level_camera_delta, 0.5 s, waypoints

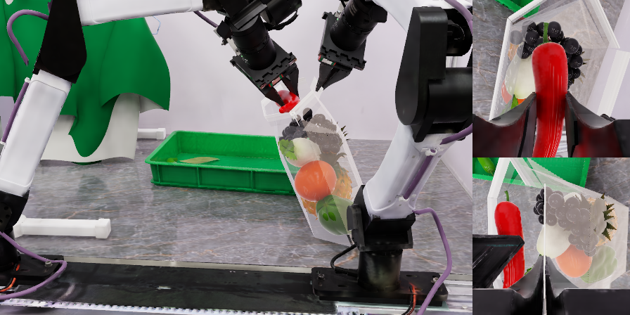R 153 208 954, -24 68 69, 94 33 1, 1. L 91 239 967, 33 71 62, 78 -58 25, 23. Camera 489, 0 35 94, 100 0 0

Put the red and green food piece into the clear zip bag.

R500500500500500500499 L501499511505495495477
